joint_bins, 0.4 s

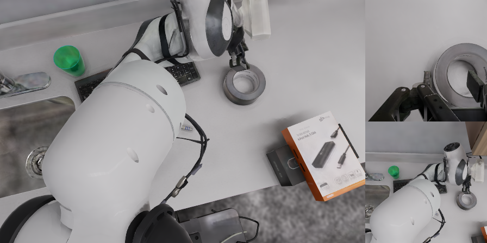R joints 1 37 -35 -88 -12 126 -95, 599 -410 106, -15 -48 -86, -97 25 3, 49. Camera 294 -150 758, 25 -7 -97, -26 -97 0

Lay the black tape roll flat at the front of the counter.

131 132 124 124 133 137 128 153
